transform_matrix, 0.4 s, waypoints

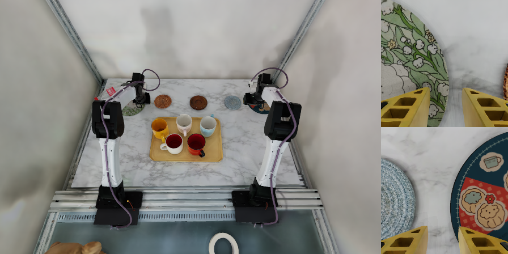R 542 -369 38, 45 4 -89, 6 -100 -1, 27. L 554 265 21, 42 4 -91, 6 -100 -1, 27. Camera -109 -6 852, 50 -1 -86, -1 -100 1
right matrix: 0.889 0.060 0.454 0.542 0.047 -0.998 0.039 -0.369 0.455 -0.013 -0.890 0.038; gripper: 0.027
left matrix: 0.906 0.063 0.419 0.554 0.051 -0.998 0.039 0.265 0.421 -0.014 -0.907 0.021; gripper: 0.027

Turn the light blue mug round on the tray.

right matrix: 0.844 0.114 0.523 0.521 0.099 -0.994 0.057 -0.340 0.526 0.004 -0.850 0.118; gripper: 0.068
left matrix: 0.850 -0.035 0.526 0.532 -0.029 -0.999 -0.019 0.249 0.526 0.001 -0.850 0.118; gripper: 0.068
